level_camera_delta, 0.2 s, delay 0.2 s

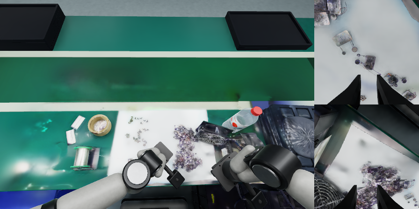R 225 544 5, 0 100 0, -82 0 -57, 22. L 10 607 42, 1 100 0, -71 1 -71, 17. Camera 666, 2 90 43, 100 -2 0

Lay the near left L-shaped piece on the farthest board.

R500500500500500500501 L495459506500498501513
